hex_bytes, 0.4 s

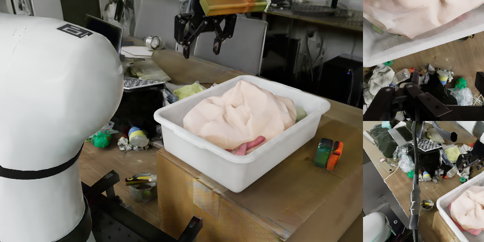R 46 267 789, -10 98 20, -91 -1 -41, 73. Camera 721, 0 50 87, 100 0 0

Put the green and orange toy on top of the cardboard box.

419AC5B1181780F837220
